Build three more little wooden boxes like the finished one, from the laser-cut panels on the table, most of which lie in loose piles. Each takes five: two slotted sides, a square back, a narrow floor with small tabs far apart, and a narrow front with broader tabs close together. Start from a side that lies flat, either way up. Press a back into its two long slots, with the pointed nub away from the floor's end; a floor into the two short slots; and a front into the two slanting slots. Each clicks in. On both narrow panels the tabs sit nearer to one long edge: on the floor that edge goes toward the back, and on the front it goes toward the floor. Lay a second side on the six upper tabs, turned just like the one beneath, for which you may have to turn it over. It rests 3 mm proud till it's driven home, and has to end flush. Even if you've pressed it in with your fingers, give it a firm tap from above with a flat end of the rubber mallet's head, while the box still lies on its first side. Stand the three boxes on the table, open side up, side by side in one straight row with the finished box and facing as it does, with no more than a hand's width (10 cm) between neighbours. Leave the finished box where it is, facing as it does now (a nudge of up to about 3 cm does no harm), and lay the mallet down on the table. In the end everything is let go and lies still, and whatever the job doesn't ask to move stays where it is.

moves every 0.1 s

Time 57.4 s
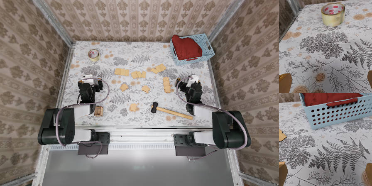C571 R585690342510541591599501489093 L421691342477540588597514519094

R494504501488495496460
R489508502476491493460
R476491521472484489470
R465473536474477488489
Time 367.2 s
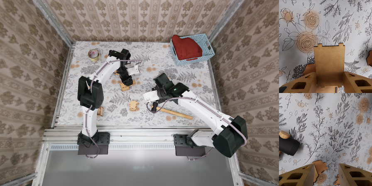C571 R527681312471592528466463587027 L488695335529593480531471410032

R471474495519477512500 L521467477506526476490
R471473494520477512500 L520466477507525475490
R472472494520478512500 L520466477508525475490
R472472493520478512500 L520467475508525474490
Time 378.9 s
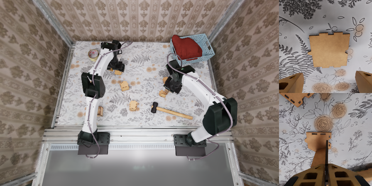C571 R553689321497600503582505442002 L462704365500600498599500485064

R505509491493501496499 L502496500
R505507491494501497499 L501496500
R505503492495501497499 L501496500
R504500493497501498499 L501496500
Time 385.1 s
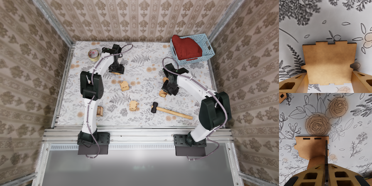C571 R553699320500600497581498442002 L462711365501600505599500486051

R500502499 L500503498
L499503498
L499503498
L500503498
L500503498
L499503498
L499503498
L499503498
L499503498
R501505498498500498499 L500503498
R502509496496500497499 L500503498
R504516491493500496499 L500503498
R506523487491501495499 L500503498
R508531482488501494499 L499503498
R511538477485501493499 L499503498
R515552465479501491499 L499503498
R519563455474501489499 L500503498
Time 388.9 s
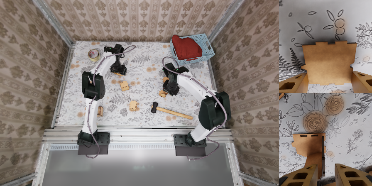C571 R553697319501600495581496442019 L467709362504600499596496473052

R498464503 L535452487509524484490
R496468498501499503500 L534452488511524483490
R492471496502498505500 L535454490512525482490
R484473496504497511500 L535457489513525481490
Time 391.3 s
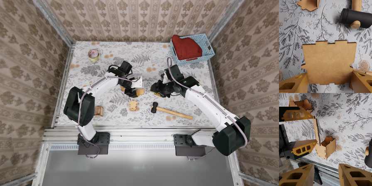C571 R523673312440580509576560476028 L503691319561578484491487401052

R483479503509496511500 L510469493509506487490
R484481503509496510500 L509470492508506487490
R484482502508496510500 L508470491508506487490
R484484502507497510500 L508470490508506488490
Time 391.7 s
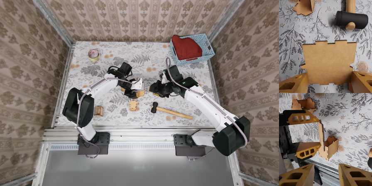C571 R522673312439578510576562479028 L504691317563576483486490402052

R486484502507497510500 L508470493508505488490
R487483502506497509500 L508470496507503489490
R488483503506498509500 L507471498507502490490
R488482503506498509500 L507472498506502490490
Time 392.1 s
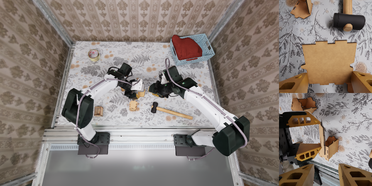C571 R521673311438578509576562480028 L505690315564575483483492402052

R488482503506498509500 L506472497506502491490
R489482503506498509500 L506472497506502491490
R490484503506498508500 L506474498505501492490
R493487503505499506500 L505481500504501494490
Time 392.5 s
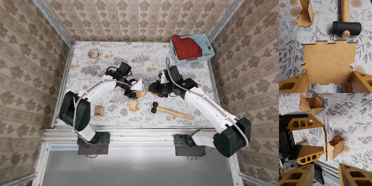C571 R519670312434574511572567483028 L506685315568571485482497402052

R495492502503500504500 L503491500502500497490
R498497501
hold
hold
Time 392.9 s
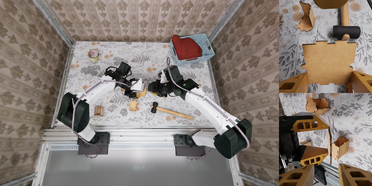C571 R518669312432572513570569485028 L506683315570570485481498402052

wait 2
R503502500
R504504500
R505504500
R505503501
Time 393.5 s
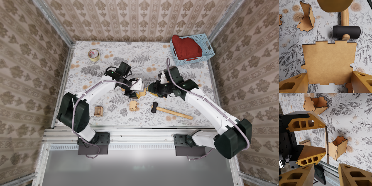C571 R518670311432572512571569484028 L506683315570570485481498402052

R503501501
R502500501
R499501503
R496503505
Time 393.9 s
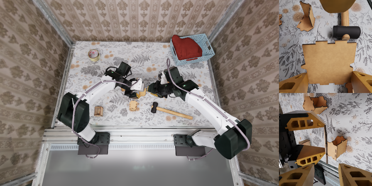C571 R518670311432572512570569484028 L506683315570570485481498402052

R494506505
R494509506
R493512505
R493515504
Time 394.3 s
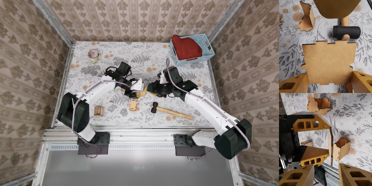C571 R517669312430571513569571486028 L506683315570570485481498402052

R493518505
R493520505498501498500
R494520506498501497500
R494519506499501497500
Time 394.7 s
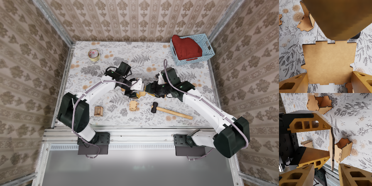C571 R514671312430570513569572486028 L506683315570570486481498402052

R496517507499502497500
R496518506499502497500
R497519507498502496500
R498519506498502496500
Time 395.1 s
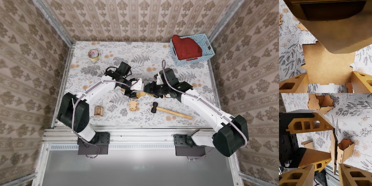C571 R512673312429569512568572487028 L506683315570570486482498402052

R499518506498502496500
R500516506499502496500
R501515506499502496500
R501515505499502495500
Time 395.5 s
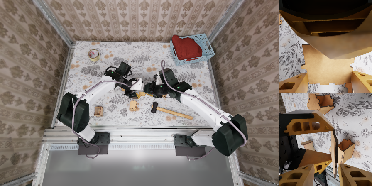C571 R512673312429569512568572487028 L506683315570570486482498402052

R502516505498502495500
R502515505498502495500
R502512505499502496500
R501506503
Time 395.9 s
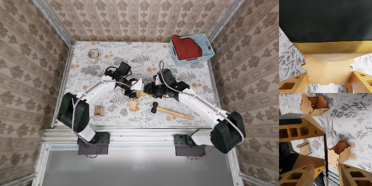C571 R512677313432572512570569485028 L506683315570570486482498402052

R501501502
hold
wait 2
R499499500
R498498500
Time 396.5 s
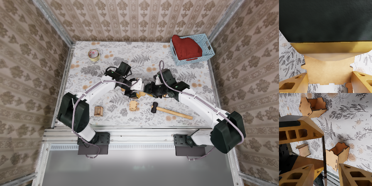C571 R512677313432573513571569484028 L506683315570570486482498402052

R498498500500499501473
R499498501500500501473
R499498501500500500491
hold
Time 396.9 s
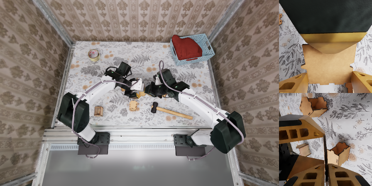C571 R512677313432572513571569485003 L506683315570570486482498402052

hold
hold
L500499500500500500516
L499499500500500500516
L500500500500500499511
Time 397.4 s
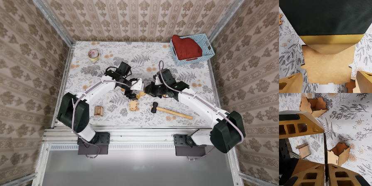C571 R512677313432572513571569485003 L506683315570570486482498402066

hold
hold
hold
R501500498 L493498501
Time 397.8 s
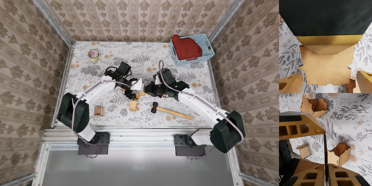C571 R512677313432572513571569485003 L506683315570570486482499402066

L487496502
R517503507507492491499 L479493504
R533506516514484481499 L471491505
R548512528520474471499 L459492506494494505500
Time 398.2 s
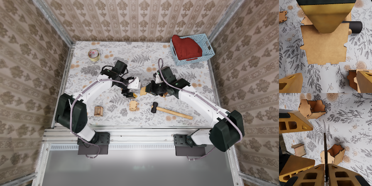C571 R515676317437577513577564495003 L500682317570571488484500401066

R559521534523467463499 L451493507491487510500
R565528529519459459499 L441492510488478516500
R568530522514454457499 L434491513488471520500
R565527514508453460499 L429492512486465523500
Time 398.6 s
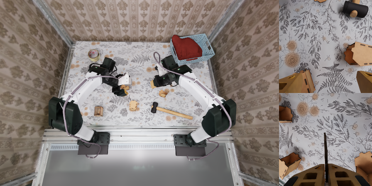C571 R531681330463592514589530534002 L483680321562578496506491401066

R563525507503454463499 L427494508485462524500
R555523499498457469499 L427495502484460524500
R549521495495460473499 L427494498484459523500
R539521489493467478499 L427492493485458523500
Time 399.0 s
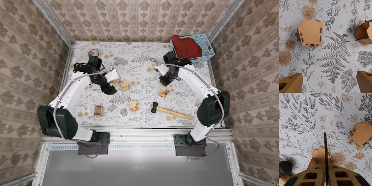C571 R545686334486599507574505567002 L462678323544589507546484413066

R531521486493472482499 L426490490486457523500
R520520482493480487499 L428489485487457522500
R513519480493487491499 L430488482488458521500
R510521481493492493499 L436488480490461520500
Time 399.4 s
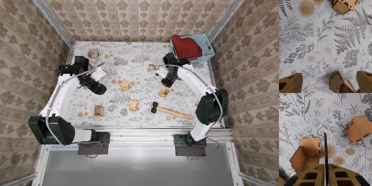C571 R549690332495600504561500579002 L442675320523597512580488441066

R509520484494495495499 L442488480491464518500
R507517488495496497499 L452489481492470515500
R506515491496497497499 L459489483493475513500
R505513492497498498499 L472491488495484510500
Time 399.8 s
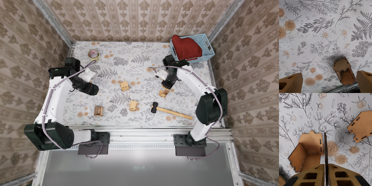C571 R550692330497600502559500580002 L431673315510599511593495464066

R504513493497498498499 L482493492496490507500
R504513492496498498499 L488494495497494505500
R504511492497498498499 L490495496498496504500
R504511492497498498499 L490494497498497504500
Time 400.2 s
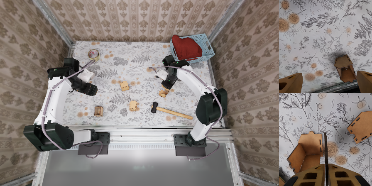C571 R550692331497600502559500580002 L429673314506599509595497470066

R505511492496498498499 L490494498498497504500
R504510492496498498499 L492495498499497503500
R504509494497498498499 L495499498498498502500
R503507495498499498499 L497501498
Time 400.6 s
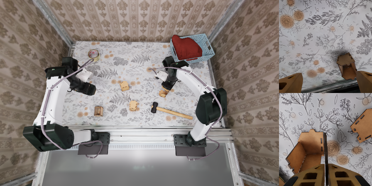C571 R551694329498600500558501581002 L427671313503600509596499473066

R502504497
hold
L500502501
L501503501
L501503501
L501502501
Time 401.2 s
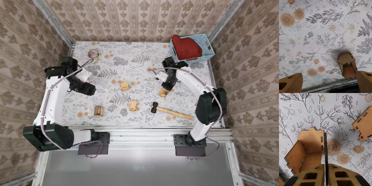C571 R551695329499600499558501581002 L426671313503600508596500473066

L501502501
hold
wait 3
R500501499
R499502498
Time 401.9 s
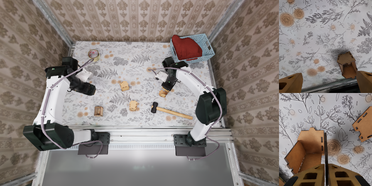C571 R551695329499600499558501582002 L426671313503600508596499473066

R499503497
R499503496
R499503497
R499502497
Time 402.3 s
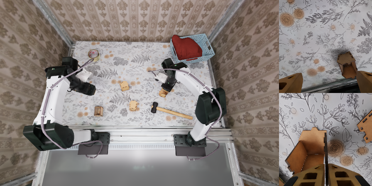C571 R551697327500600498557501582002 L426671313503600508596499473066

hold
hold
R500497500
R501497500
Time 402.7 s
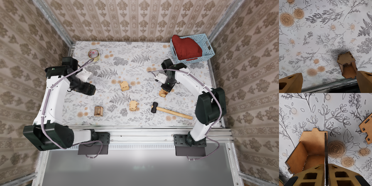C571 R551697327500600498557501582002 L426671313503600508596499473066

R501497500
R500496500
R500496501
R500496501
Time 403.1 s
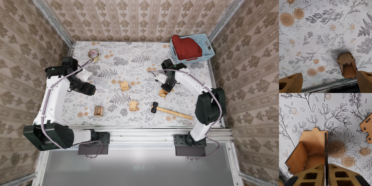C571 R551698327500600498558502582002 L426671313503600508596499473066

R500496501
R500496501
R500496501
R500496501
R500496501
R500497501
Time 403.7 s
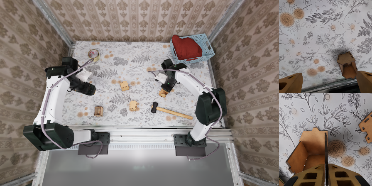C571 R551697327500600499558501582002 L426671313503600508596499473066

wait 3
R500501500
R500502500
R500503500
R500504500
R500505500
R500505499
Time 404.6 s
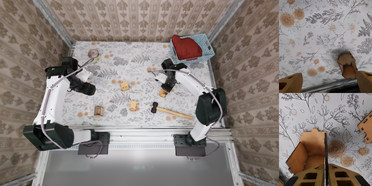C571 R551697327499600500558501582002 L426671313503600508596499473066

R500505499
R500505499
R500505499
R500505499
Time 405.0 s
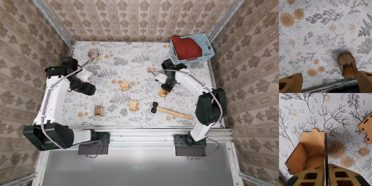C571 R551698327499600500558501582002 L426671313503600508596499473066

R500505499
R500504500
R500503500
R500503499
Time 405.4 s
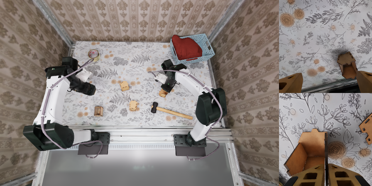C571 R551698327499600500558501582002 L426671313503600508596499473066

R500503499499501500499
R500504499
R500503499
R500503499
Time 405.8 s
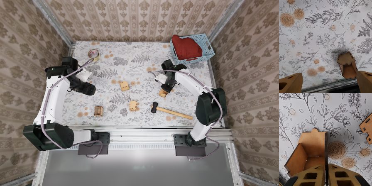C571 R551698327499600500558501581002 L426671313503600508596499473066

R500503499
R500503499
R500503499
R500503499
R500502499
R500502499
R500502499
R500502499
R501502499
R501502499
R501502499
R501502499
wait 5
R501504498498500499499
R501506496
R502508495497500499499
R502508495497500499499
R502507495497500499499
R502507495497500499499
R502507495497500499499
R502507495497500499499
R502507495497500499499
R502507495497500499499
R502507495497500499499
R502509495496500498499
R502511494494500497499
R504518490492500496499
R506525485489500495499
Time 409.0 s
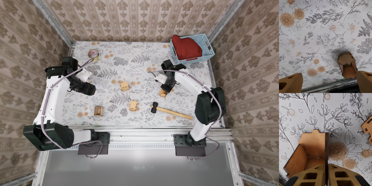C571 R551699327499600498559502581002 L426671313503600508596499473066

R508532480487500494499
R510539474484500493499
R516557459477500490499
R521572446470500488499
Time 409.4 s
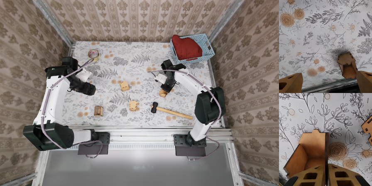C571 R551699327500600498559502581002 L426671313503600508596499473066

R521567448472500488499
R521566448472499488499
R512541469483500493499
R504515490494500497499
R501504497498500498499
R499494503502500500499
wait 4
R500499500500500499518
R500499500500500499518
R500499500500500499513
R500496501
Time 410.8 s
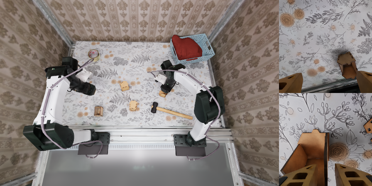C571 R551701327500600497559502581019 L426671313503600508596499473066

R499495501
R499495501
R499495501
R499495501
R499481501
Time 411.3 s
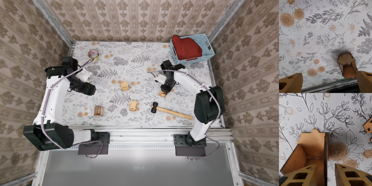C571 R551700326501600497559502581019 L426671313503600508596499473066

R499467501
R499458502
R499455501
R501463505501510501500
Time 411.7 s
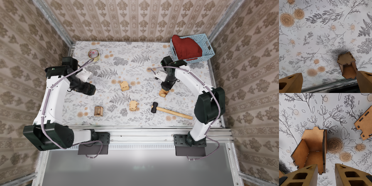C571 R550692328501600497560502580019 L426671313503600508596499473066

R503470511500520500500
R504483523501531500500
R506498529499538500500
R510516532497543500540
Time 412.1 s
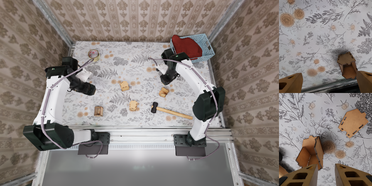C571 R549686336500600500579500562029 L426671313503600508596499473067

R512522533496546500540
R511522533498544500525
R510520533500542500506
R510521528500537500500
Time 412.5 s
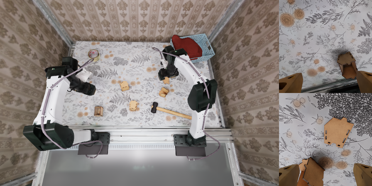C571 R552693346500600498597500525064 L426671313503600508596499473067

R510523525500533500500
R509525520500525500500
R507526516501519500500
R505518514502512501500
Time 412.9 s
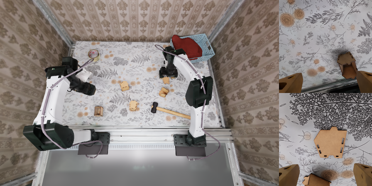C571 R553699349501600496600499502064 L426671313503600508596499473067

R504511512503507501500
R504508509502504501500
R504508507
R504508507
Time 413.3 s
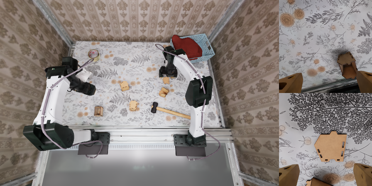C571 R553700350501600497600499498064 L426671313503600508596499473067

R504508506
R504508505
R502506503
R500504501
